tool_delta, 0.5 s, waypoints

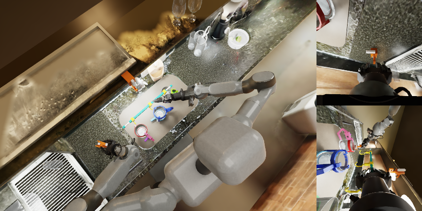R -27 1063 349, -98 -1 -21, 1 -100 1, 12. L -358 1169 94, -71 66 24, -30 2 -95, 34. Camera 1272, 0 96 29, 100 0 0

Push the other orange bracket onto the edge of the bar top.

R500500500500500500488 L524508530498500501501
